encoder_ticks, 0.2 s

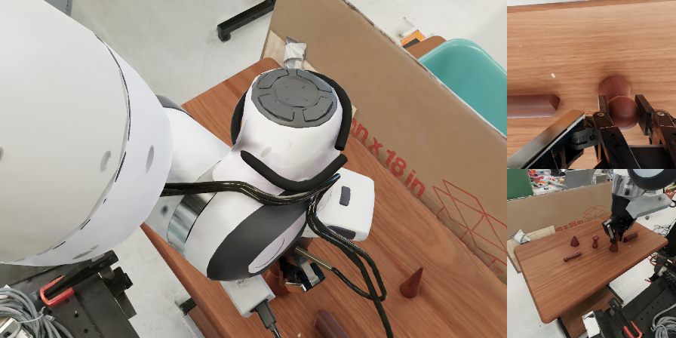R joints -24 25 20 -131 -21 154 14, 523 -11 57, 0 0 -100, 1 100 0, 31. Camera 326 -242 769, 30 44 -85, 83 -56 0
1775,2331,2280,552,1811,3800,2211,31

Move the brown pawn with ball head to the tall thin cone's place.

1774,2332,2280,553,1807,3803,2201,0
